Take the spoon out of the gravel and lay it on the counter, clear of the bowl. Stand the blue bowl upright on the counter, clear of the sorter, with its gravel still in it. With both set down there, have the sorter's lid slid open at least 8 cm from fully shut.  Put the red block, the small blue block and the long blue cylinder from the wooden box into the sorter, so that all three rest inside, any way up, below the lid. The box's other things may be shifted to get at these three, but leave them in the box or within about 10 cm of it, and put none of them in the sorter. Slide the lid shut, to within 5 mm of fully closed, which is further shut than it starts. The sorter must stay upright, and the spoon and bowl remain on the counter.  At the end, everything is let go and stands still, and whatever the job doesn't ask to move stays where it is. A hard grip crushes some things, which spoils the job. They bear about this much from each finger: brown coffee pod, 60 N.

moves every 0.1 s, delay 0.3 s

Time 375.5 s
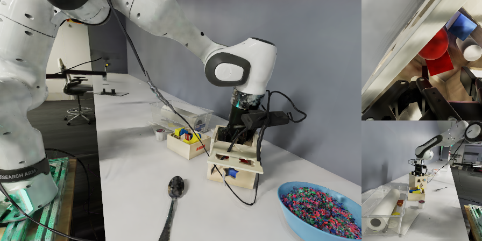C518 R548574391495598518408503462048e438467377

hold
hold
hold
hold
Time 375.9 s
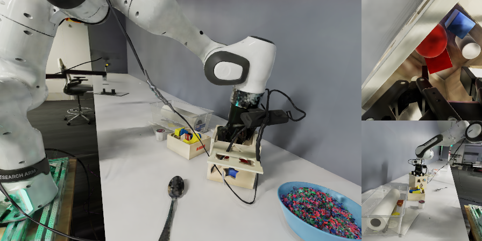C518 R547573391496598518408503462048e437466377

hold
R502486497
R502472495
R503451491
R502435487
R498427492498500504500
R493427498495501507500
